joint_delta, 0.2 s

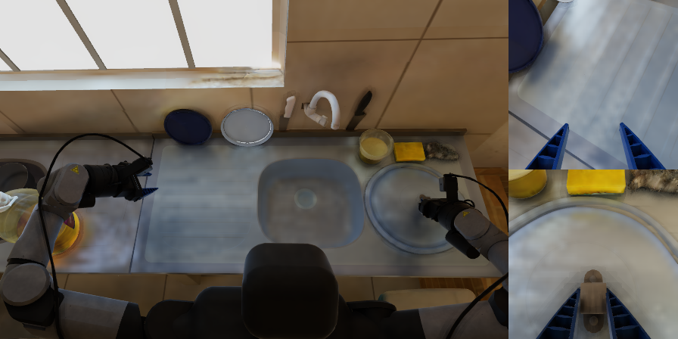R joints 5 -120 29 -99 28 -10 50, 406 -521 190, 62 1 -79, 3 -100 1, 25. L joints -80 104 -79 -85 -39 -60 -15, 427 378 296, 39 -46 -79, -86 -49 -15, 50. Camera -1 0 1213, 46 5 -89, 2 -100 -4

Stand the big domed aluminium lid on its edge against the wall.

R498500502499500501500475 L546516474532590466555505
